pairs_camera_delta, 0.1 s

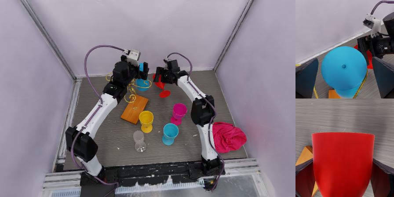R 83 -126 1078, -44 -14 89, 89 4 44, 78. L -42 -176 831, 42 -70 58, 91 35 -23, 88. Camera 979, -1 -53 -85

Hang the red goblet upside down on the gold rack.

R: position x=+2 y=-38 z=-71 rotation rx=-2.6 ry=-12.1 rz=+15.2 grip=-18 | L: position x=+1 y=-7 z=-17 rotation rx=-2.0 ry=-1.2 rz=+1.9 grip=+1
